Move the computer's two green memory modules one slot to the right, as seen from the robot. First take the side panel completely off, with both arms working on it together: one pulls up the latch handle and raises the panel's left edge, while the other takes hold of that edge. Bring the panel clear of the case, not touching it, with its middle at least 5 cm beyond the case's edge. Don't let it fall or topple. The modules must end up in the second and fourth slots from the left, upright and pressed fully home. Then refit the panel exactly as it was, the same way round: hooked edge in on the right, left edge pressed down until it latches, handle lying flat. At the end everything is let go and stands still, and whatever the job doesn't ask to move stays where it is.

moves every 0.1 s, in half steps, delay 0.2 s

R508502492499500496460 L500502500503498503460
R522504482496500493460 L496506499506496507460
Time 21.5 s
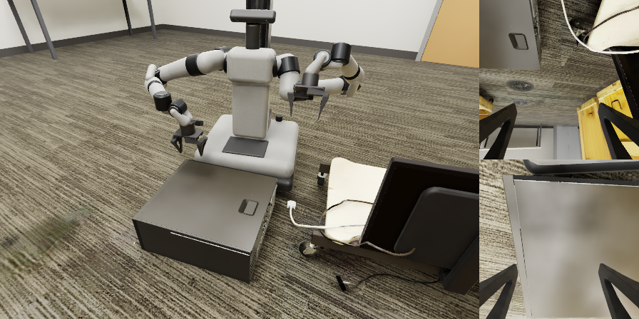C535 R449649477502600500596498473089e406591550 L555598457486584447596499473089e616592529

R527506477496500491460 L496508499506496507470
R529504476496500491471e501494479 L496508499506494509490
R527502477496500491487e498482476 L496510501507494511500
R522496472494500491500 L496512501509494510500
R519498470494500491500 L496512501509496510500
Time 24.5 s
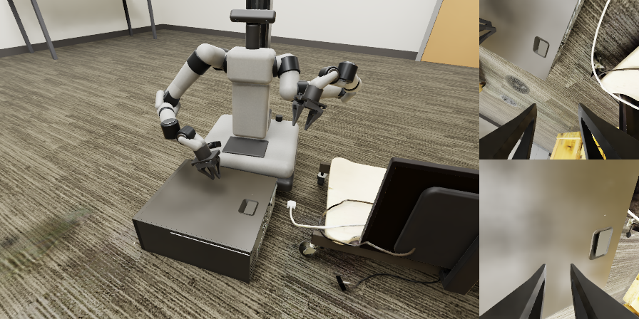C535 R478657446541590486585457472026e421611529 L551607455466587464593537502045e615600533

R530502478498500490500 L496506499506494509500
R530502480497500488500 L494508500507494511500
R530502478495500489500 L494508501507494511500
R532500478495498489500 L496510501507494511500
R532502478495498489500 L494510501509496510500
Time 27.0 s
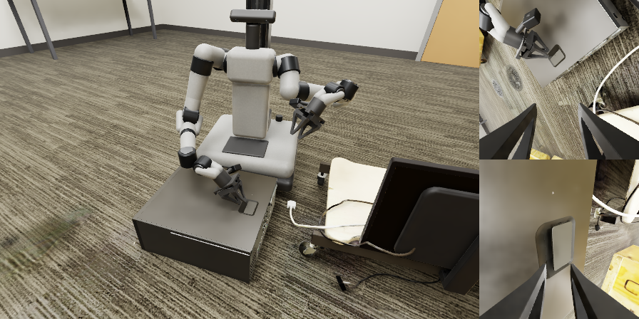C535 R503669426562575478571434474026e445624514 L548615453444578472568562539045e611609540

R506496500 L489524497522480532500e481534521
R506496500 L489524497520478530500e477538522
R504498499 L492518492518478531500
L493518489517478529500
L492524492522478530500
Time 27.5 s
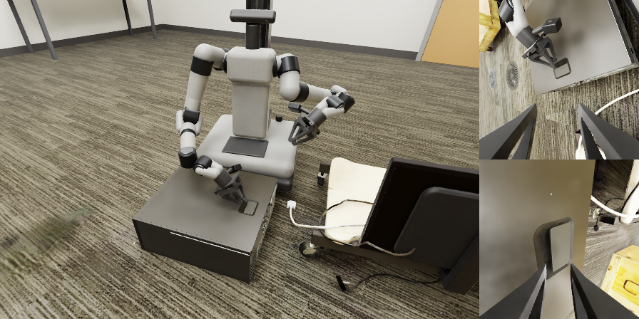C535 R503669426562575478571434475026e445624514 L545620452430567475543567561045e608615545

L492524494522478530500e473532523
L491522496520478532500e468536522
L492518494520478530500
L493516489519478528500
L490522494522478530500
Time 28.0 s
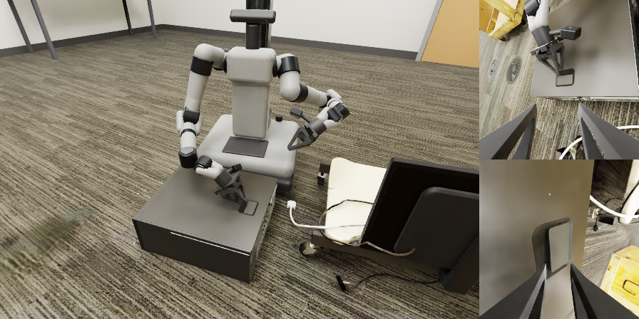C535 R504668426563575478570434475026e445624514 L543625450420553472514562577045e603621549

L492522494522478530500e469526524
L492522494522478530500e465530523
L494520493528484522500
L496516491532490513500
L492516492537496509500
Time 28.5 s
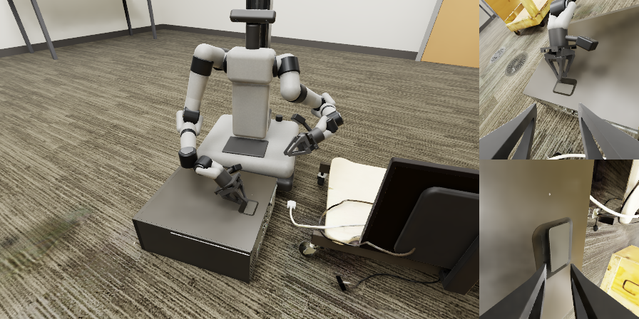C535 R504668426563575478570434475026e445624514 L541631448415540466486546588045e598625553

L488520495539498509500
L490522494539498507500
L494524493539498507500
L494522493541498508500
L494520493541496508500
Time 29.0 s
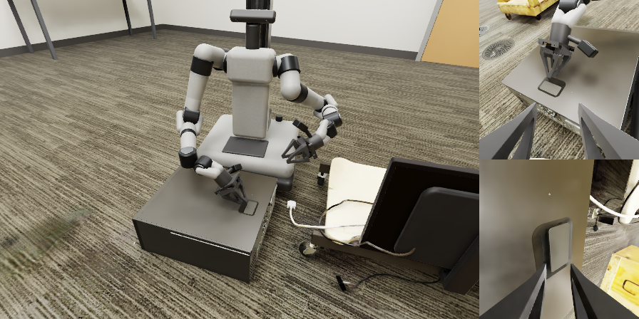C535 R504668426563575478570434475026e445624514 L540635446413542474478515596045e600625547

L494520493539496507500
L496522493539498507500
L496522491539496507500
L498520490539496507500
L496518491539496507500e519478452
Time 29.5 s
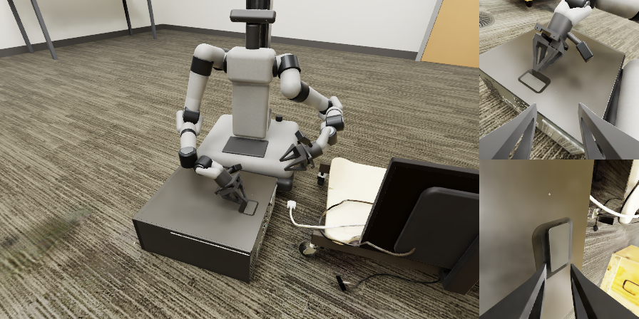C535 R504668426563575478570434475026e445624514 L538640444411543486476479595045e603623538

L498518490539496507500e519476450
L499520488540496504500
L499522488540494504500
L499520488538494505500
L499518488536494505500
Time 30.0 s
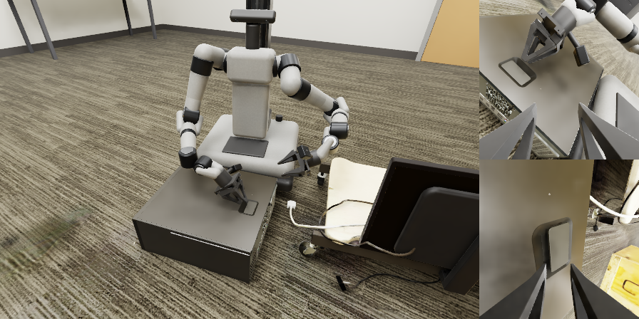C535 R504668426563575478570434475026e445624514 L536644443407538499477446581045e605620526

L501520487538494505500
L501518485536496505500
L501512489523496502500
L500508492521496501500
L498512492526496504500
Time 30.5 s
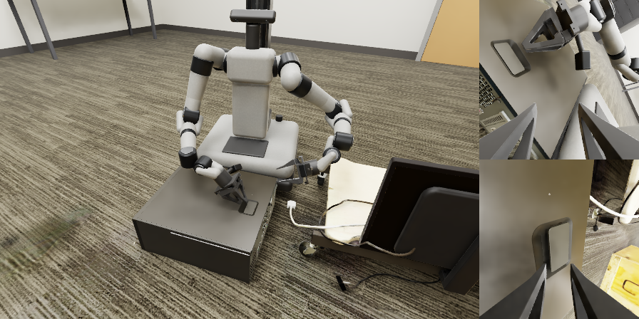C535 R504668426563575478570434475026e445624514 L535649442406532508479422559045e604618516

L498516492526496504500
L498512492524496504500
L498508492522496505500
L499508494522498505500
L499508496519498503500e501484477
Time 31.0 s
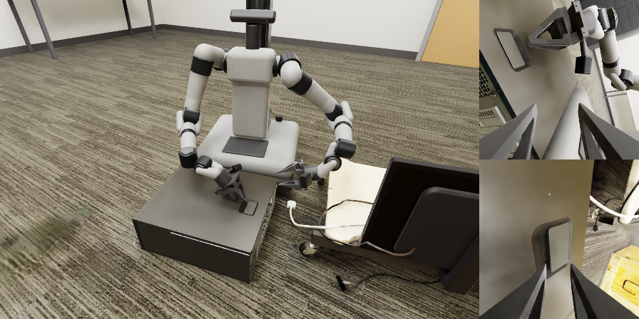C535 R504668426563575478570434475026e445624514 L534652440404527511480412542045e603617510

L499508496517498504500e501484477
L500510494517498502500
L506514492518496500500
L501510496519498501500
L498508499515498502500e500484482
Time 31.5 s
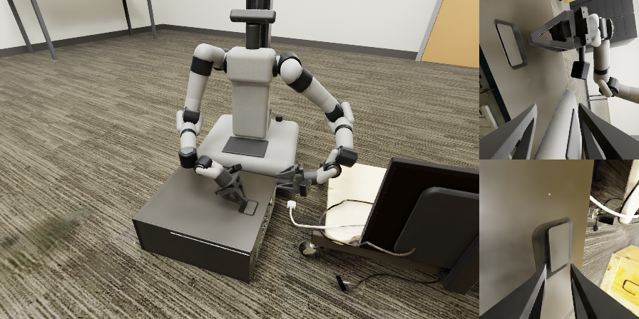C535 R504668426563575478570434475026e445624514 L533653439403521514483405527045e601615505

L498508499515498502500e501480479
L503508495517498502500
L509514487516496498500
L502510491516496500500
L496508499515498502500
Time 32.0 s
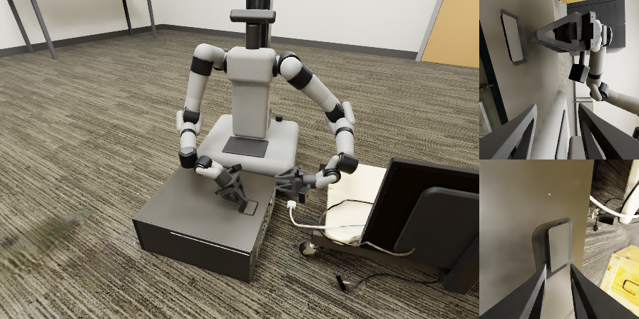C535 R504668426563575478570434475026e445624514 L533655438403517515485402513045e600612500

L499506502509500502500e501482487
L500504502e506482490
L505500497
L511502493
L509502496
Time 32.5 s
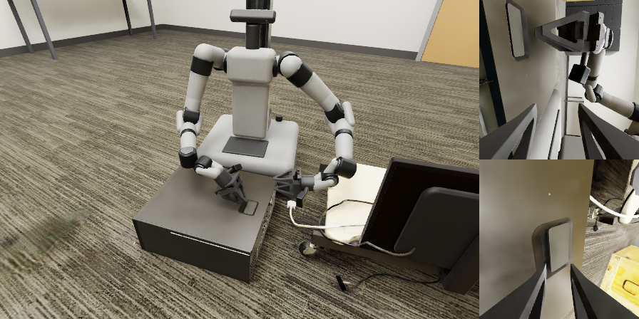C535 R504668426563575478570434475026e445624514 L531657439402514517487401504045e599611497

L508504498
L505502497
L501500498
hold
hold
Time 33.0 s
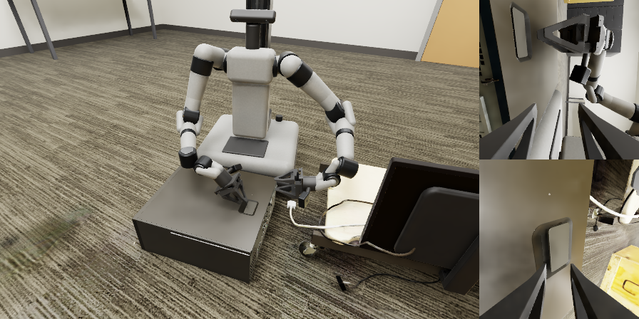C535 R504668426563575478570434475026e445624514 L532657439402515516485401505045e599610497

hold
R506506499
R512512497
R516516496
R516520496500498502500
R514518497
R514514499
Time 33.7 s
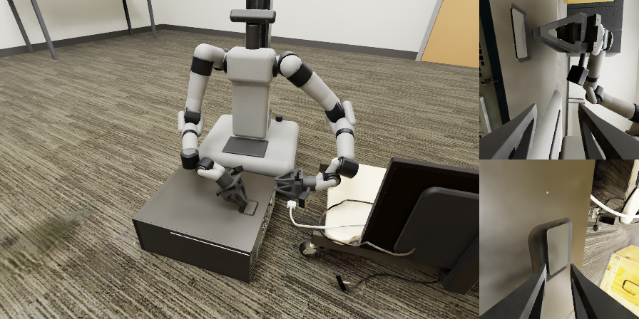C535 R505670425562575477571434475026e447624513 L532657438402515516486401505045e599610497

R514512499
R514514499
R514512499
R512512499
R508508500
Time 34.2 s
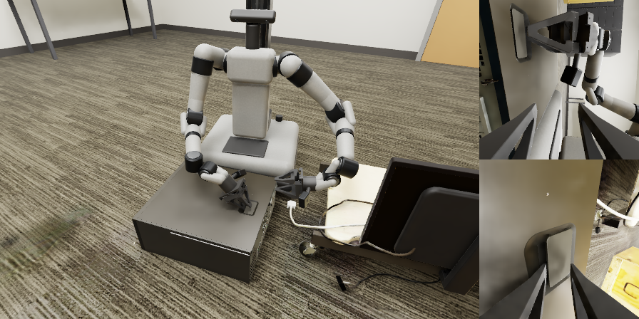C535 R508674424562575478571434476026e450624511 L532657438402515516486401505045e599610497

R506502500
R502498500502500500495
R502496500502500500495
R502496500500500500490
R502492501500500498494
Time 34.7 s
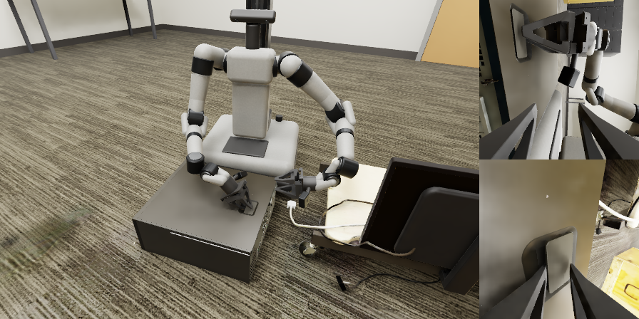C535 R509675424562575478571434476023e451625511 L532657438402515516486401505045e599610497

R502492501500500498491
R502490500500500498494
R504490499500500500487
R506490499500500500488
R506486499499500496490
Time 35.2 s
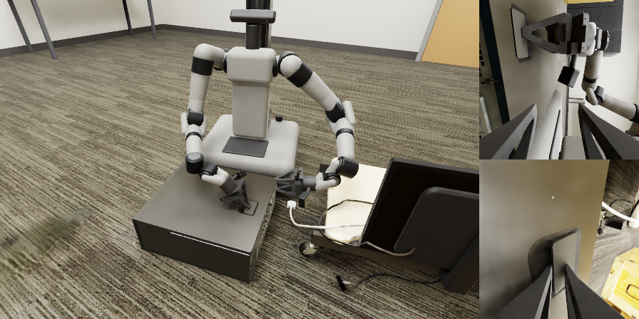C535 R508675425562576479572435475013e450624511 L532657438402515516486401505045e599610497

R504482499499500494491
R502470500498500490492
R500462498495500489494
R500456498495500487500
R501446498494500485500
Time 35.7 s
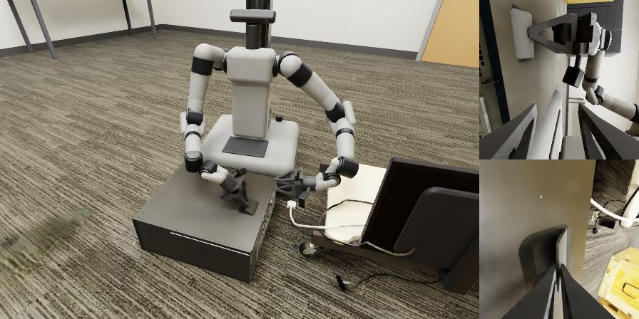C535 R508672425564574478570433476006e449624511 L532657438402515516486401505045e599610497

R504440501494498483500
R498448500494498485496
R494448500494498485496
R495446497494498485496
R499458496493498489496
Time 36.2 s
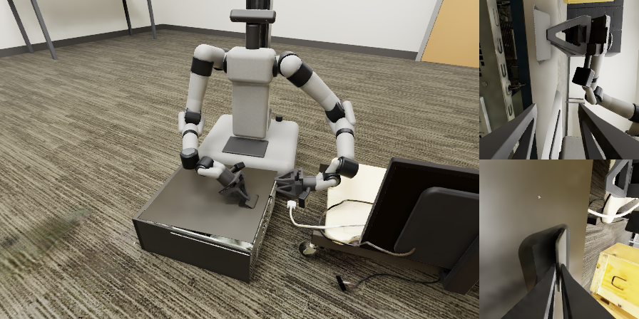C535 R508664425571567476562425477006e447625514 L532657438402515516486401505045e599610497

R501472496495500495496
R501478496
R500482494
R500482494
R501482496
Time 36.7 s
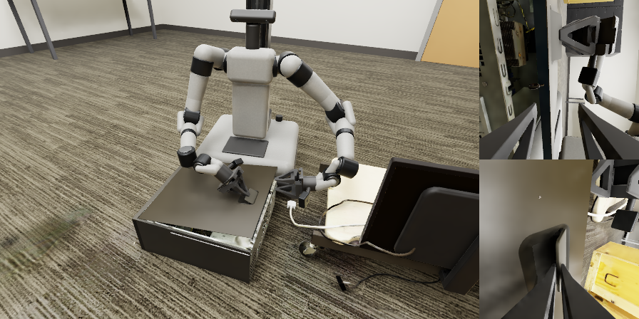C535 R508660425573563476560423478006e446625514 L532657438402515516486401505045e599610497

R499484496
R501486496
R500488494
R499488494
R499490496 L478508503
R499492496 L456514507498498499500
R499496496 L441516511
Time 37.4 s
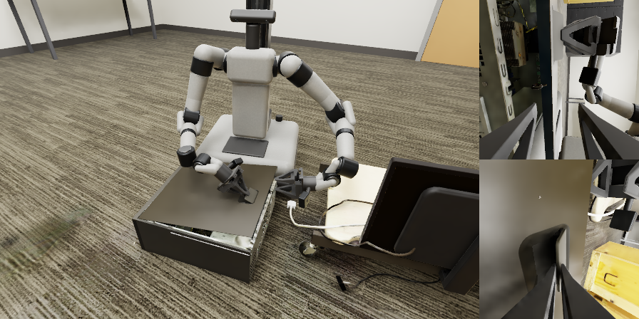C535 R508659426574563475559422479006e446625514 L532657438402515516485401505045e599610497

R499496496 L440512515e486518501
R499496496 L462508512e495500495
R499496496 L471506507502502500485
L480506501500500498485
L475502500498500500491
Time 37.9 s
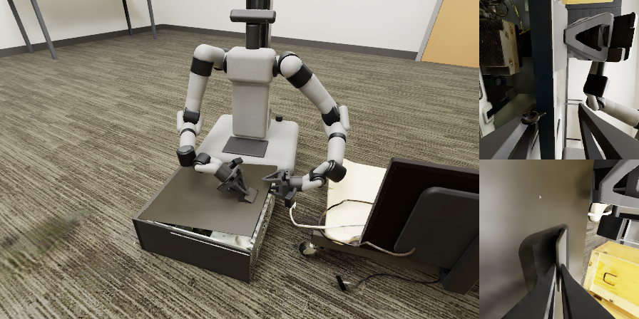C535 R507659425574563475559422479006e445625514 L521659441402514515486401505043e596614497

L474502504
L479502505e499494494
L479502507e500492494
L485504508
L492504500
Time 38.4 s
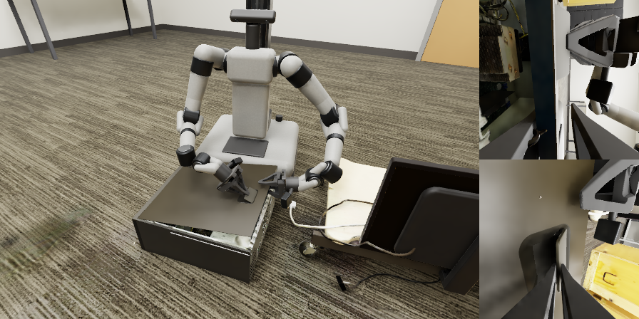C535 R507659425574563475559422479006e445625514 L516660441402514515487401506029e595615497

L488502501
L488502501
L492502500500500498471
L492500500500500500471
L494498501500500500483
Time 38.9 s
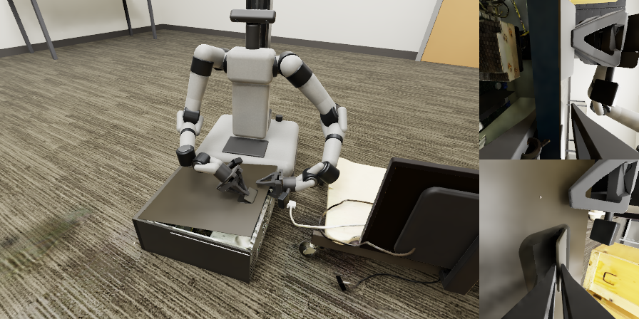C535 R507659425574563475559422479006e445625514 L515661441402516515485401505024e594615497

R501504504 L492496502500502502491
R503504503 L494498501500502500491
R503504503 L492498502500502502492
R503504503 L492496502
R503504503 L492498502
R503504503 L492498502
R503504503 L492498502
R503504503 L492498502
R503504503 L492498502
R501504504 L492498502
R501504504 L492498502
R500500502500500500520 L492498502
R500498498500500500520 L492498502
R500498498500500500517 L494498501
R496504501 L494498501
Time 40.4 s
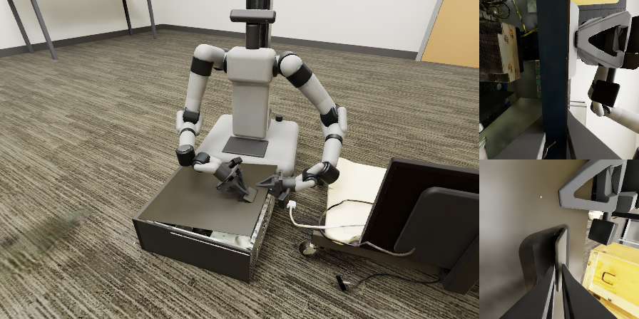C535 R507658425574562475559422480015e445624514 L515661441402516514485401505009e594615496

R487498505 L494498501
R479490507 L494498501
R473486509 L494498501
R479492505 L496500501
R475498506500502508490 L498498500e505488495
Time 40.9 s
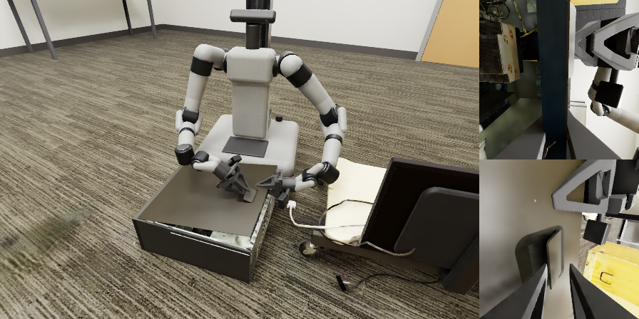C535 R507655426576560475557420480024e444624515 L515661440402516514485401505009e594615496

R469498510501504512490 L502496500e507486494
R465498515501504514494 L506496499
R466502519501504520500 L508496498
R466504521500506525500 L507494496
R471504524498506527500 L511494495
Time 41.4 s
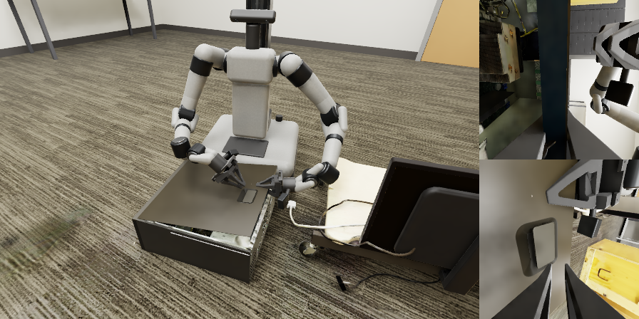C535 R502650427572563473560423481014e439623517 L515661440402515514485401505009e594614496

R480510517500504518500 L509494496
R478514520502504518500 L511494495
R475510523501506522500 L513494495498500500492
R472502528500506527500 L515496494
R480508519502504518500 L515498494
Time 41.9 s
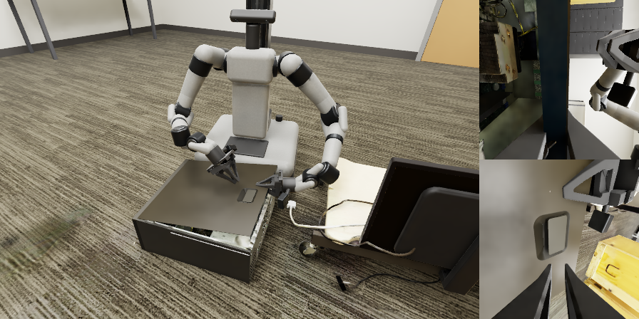C535 R497647430560573468571433480014e434621522 L515660441402514515487401505008e594613495

R478512520502504518500 L513498495500500500493
R475508523501506522500 L511494493501500504493
R471504526500506527500 L506492492501500506493e501486489
R478508518501504520500 L502490493e501486489
R476510518501504520500 L504488491499500504493
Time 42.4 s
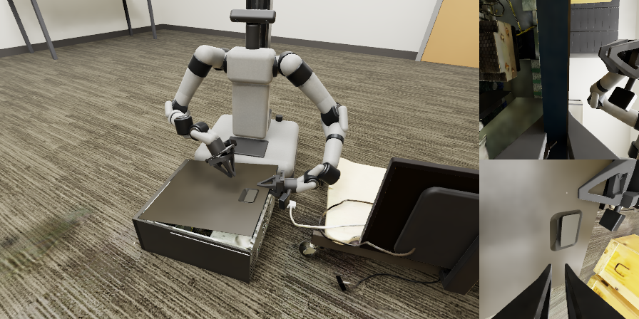C535 R494644434547581464580444478014e430620526 L516660441402511516489401504008e594613495

R472506519501506522500 L505488495500502506493
R469502524500506527500 L502484493500502508493
R475508516501506520500 L500486494500500506494
R475506516501506520500 L500482494500500508494
R471504517499506523500 L502480493500500510494
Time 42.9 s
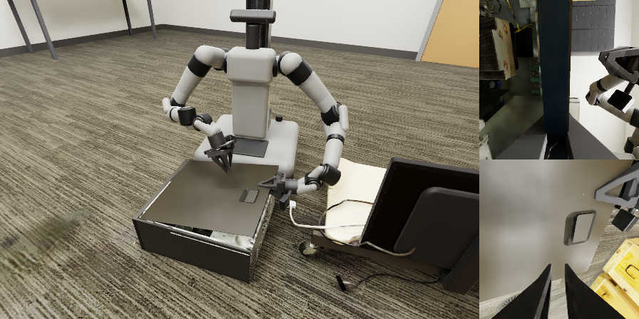C535 R490642438533586462587456476014e426618528 L517660441402509517492400503007e594612494

R470500522498506525500 L502478491501500512494
R475504515501506520500e472466505 L500478490500500510494
R477506516500506518500e470458503 L498476490500500508494
R470500512499506521500 L498472492500500506494
R470496512497504521500 L498470492500498506494
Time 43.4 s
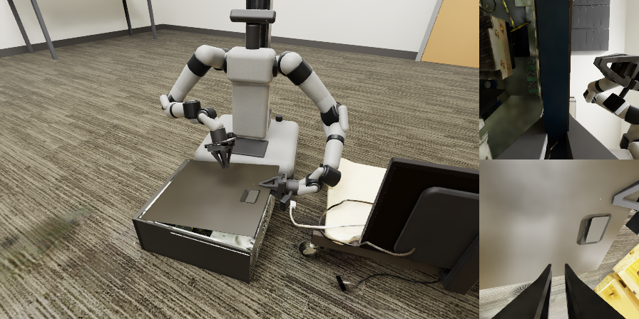C535 R487642443520590461591468473014e423614530 L517660441402505518496400502007e594612493

R477500514500504518500e478460501 L500468490500498506494
R476502512500506516500e473452500 L498470492500500506494
R473498507498506517500 L500472492500500506494
R477498506498504515500 L500470492500500506494
R480502509499504515500e483458498 L500468492500500506494
